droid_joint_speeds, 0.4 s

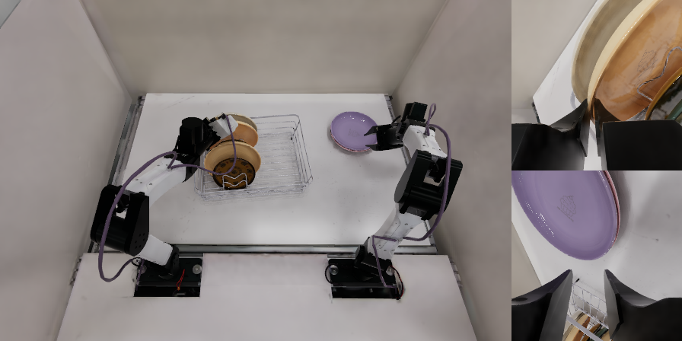R joints -20 106 79 -32 -14 66, 439 -385 109, 51 8 -86, -85 -13 -51, 34. L joints -18 85 50 13 1 42, 432 187 178, 88 -30 -38, -48 -64 -60, 4. Camera -170 26 940, 50 1 -87, 1 -100 0

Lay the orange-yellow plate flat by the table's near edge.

[0.00, -0.01, 0.00, 0.00, 0.00, 0.00, 0.60, 0.00, -0.10, 0.43, -0.49, -0.02, 0.02, 1.00]
